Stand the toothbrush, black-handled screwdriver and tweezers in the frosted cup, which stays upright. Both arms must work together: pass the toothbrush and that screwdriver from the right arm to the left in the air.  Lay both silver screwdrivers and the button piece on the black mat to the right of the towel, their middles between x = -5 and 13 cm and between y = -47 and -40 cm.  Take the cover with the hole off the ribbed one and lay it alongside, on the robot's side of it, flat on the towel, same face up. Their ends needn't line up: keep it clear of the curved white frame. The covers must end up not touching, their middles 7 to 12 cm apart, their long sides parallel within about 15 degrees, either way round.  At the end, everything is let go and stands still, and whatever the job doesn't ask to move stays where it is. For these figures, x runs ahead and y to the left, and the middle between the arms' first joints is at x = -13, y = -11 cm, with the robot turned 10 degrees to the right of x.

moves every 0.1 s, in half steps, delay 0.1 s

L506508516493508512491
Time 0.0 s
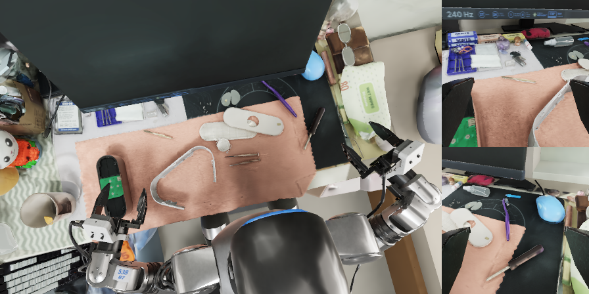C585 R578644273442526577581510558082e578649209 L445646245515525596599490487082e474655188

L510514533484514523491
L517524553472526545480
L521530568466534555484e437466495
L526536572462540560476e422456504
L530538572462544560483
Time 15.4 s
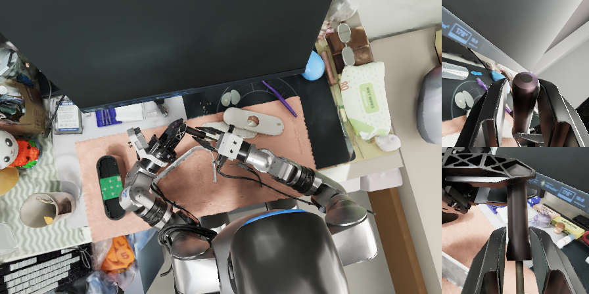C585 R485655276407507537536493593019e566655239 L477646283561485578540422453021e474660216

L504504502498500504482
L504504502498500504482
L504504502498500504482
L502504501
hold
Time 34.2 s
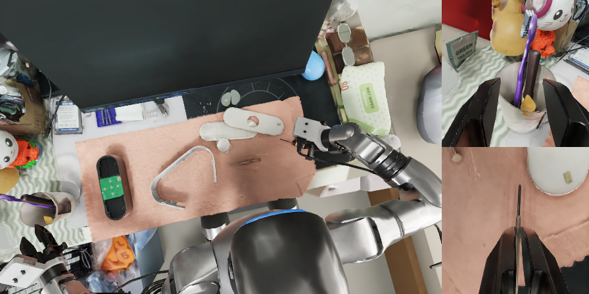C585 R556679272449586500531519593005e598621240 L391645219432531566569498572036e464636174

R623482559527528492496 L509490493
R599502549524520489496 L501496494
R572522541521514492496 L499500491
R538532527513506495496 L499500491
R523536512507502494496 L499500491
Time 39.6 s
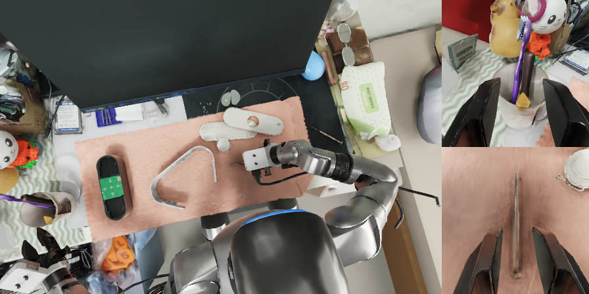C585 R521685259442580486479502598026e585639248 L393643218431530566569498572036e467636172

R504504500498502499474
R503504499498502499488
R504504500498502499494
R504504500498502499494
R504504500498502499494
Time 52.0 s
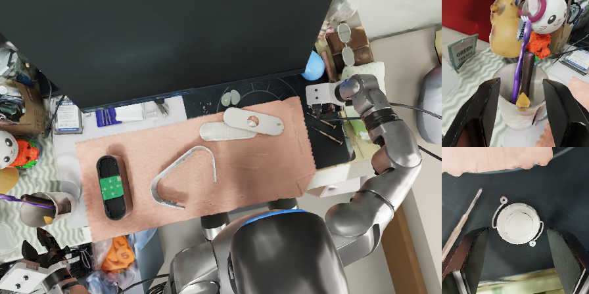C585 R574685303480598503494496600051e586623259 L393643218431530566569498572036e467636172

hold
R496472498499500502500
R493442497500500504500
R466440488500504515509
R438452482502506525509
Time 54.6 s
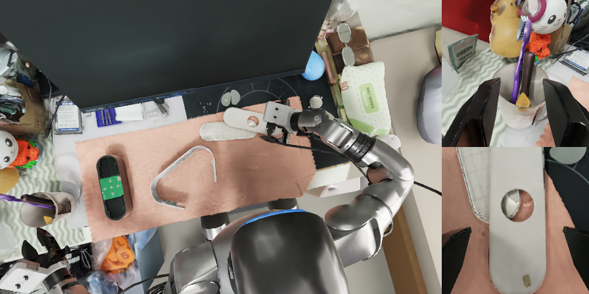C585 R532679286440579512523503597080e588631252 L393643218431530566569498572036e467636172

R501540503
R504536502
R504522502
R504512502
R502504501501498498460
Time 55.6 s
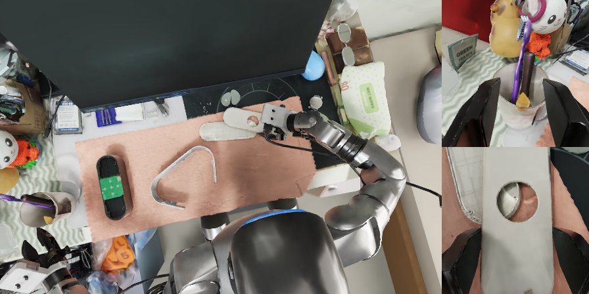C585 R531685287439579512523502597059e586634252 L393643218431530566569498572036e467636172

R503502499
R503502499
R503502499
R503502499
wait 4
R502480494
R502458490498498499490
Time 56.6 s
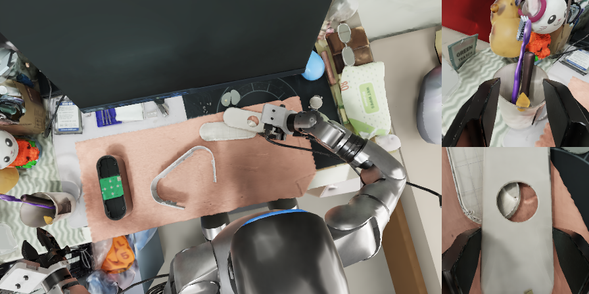C585 R532685287440579512522502597059e586634252 L393643218431530566569498572036e467636172

R496456479501492503490
R484462471503486508490
R478474439505474509490
R475480411503464508490
R474476408506464507490
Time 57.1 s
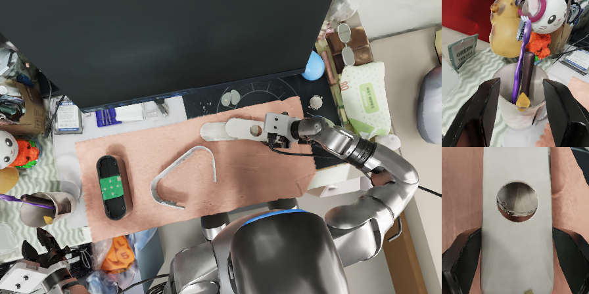C585 R533681278440580504513505599059e590630250 L393643218431530566569498572036e467636172

R477472421506468507490
R482494445507478505490
R485518463505486504490
R487532484505492504490
R492534494503496503490
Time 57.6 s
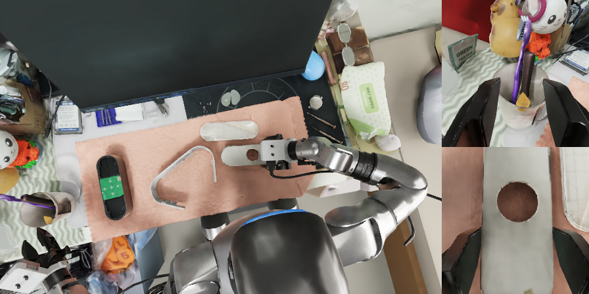C585 R530681264439579494496504600059e592630247 L393643218431530566569498572036e467636172

R494520499
R494506499e498512490
R493496501502498505518e499508493
R495496502503498503518
R497496503503498503514
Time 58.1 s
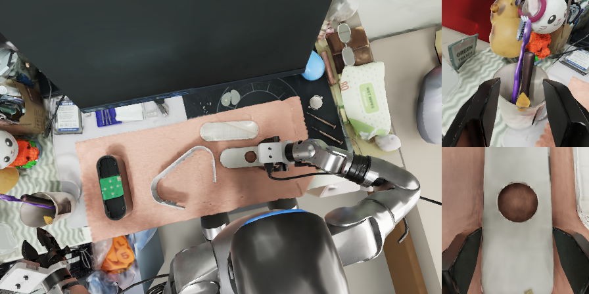C585 R530685263439579494494503600068e591633246 L393643218431530566569498572036e467636172

R497496503
R497496503
R497496501
R497496501
hold
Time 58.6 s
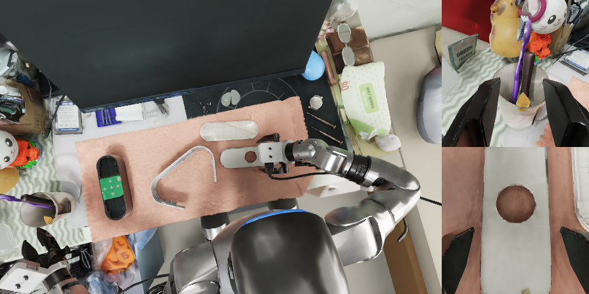C585 R530685263438578495494502600075e592632245 L393643218431530566569498572036e467636172

hold
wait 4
R502472501
R504444500
R516418498
R524406499
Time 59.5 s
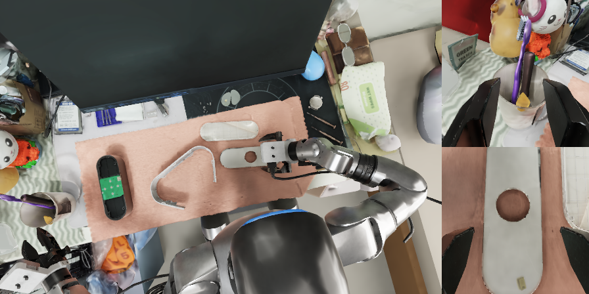C585 R531679264439579495494501600075e593629245 L393643218431530566569498572036e467636172

R524424499
R516446498
R504470500
R499486502
R497496501
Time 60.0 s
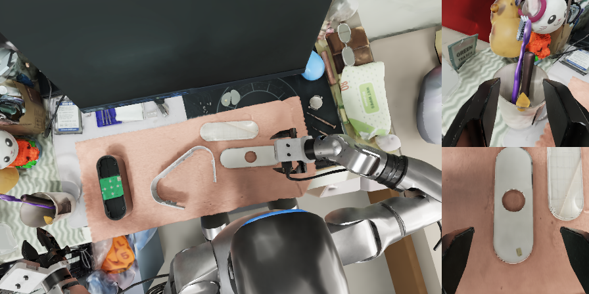C585 R536666264438579495493501600075e598617244 L393643218431530566569498572036e467636172

hold
hold
hold
hold
hold
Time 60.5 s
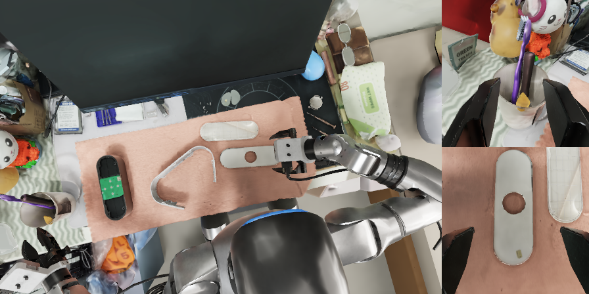C585 R535666264438578495493502600075e598617244 L393643218431530566569498572036e467636172

hold
hold
hold
hold
hold
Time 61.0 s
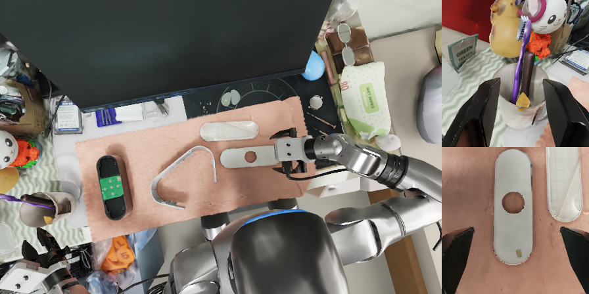C585 R535666264438578495494502600075e598617244 L393643218431530566569498572036e467636172

hold
hold
hold
hold
hold
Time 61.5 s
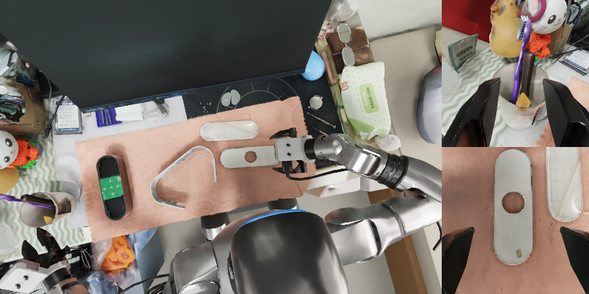C585 R535666264438578495494502600075e598617244 L393643218431530566569498572036e467636172

done
